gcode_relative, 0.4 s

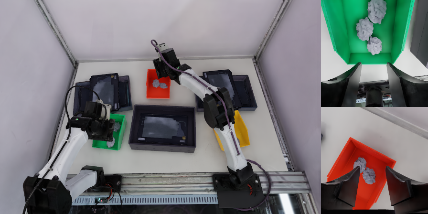R 563 11 121, 75 34 -57, 43 -90 3, 52. L 189 280 95, 35 -5 -94, -14 -99 1, 51. Camera -174 -1 953, 52 3 -85, -1 -100 -3

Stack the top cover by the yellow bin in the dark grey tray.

T1 G91 G1 X0.7 Y-0.3 Z-1.5 A-0.1 B0.0 C0.3 S53.3
T2 G91 G1 X0.0 Y0.0 Z0.0 A0.0 B0.0 C0.0 S52.0
